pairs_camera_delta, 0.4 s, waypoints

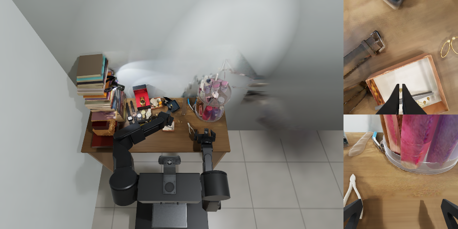R 232 121 1392, 2 -62 78, 100 -1 -3, 100. L -32 58 1446, 12 26 96, 92 32 -20, 3. Camera 1335, -1 -48 -88

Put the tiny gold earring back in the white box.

R: grip=-1 | L: position x=-2 y=-9 z=-5 rotation rx=+1.5 ry=+0.1 rz=+0.4 grip=-3
